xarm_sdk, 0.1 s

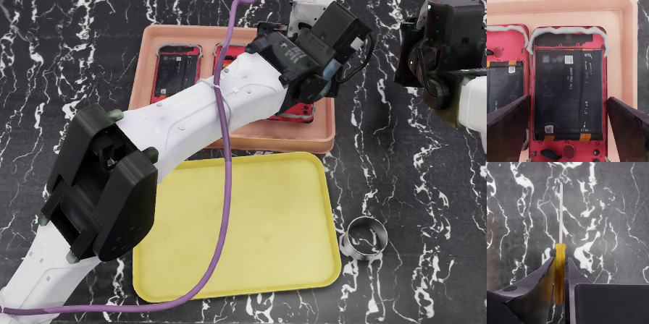R 490 -276 77, 82 -7 -58, -8 -100 1, 10. L 467 -83 73, 76 0 -65, -6 -100 -7, 81. Camera -6 -7 710, 44 0 -90, 1 -100 0
right.set_servo_cartesian([490.4, -276.3, 76.8, 179.2, -54.9, -3.9])
right.set_gripper_position(99)
left.set_servo_cartesian([467.0, -83.0, 73.5, -173.8, -49.5, -7.9])
left.set_gripper_position(766)

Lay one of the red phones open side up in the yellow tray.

right.set_servo_cartesian([492.7, -276.2, 92.8, 179.7, -56.2, -4.3])
right.set_gripper_position(0)
left.set_servo_cartesian([472.6, -90.3, 103.2, -178.3, -52.5, -4.9])
left.set_gripper_position(585)
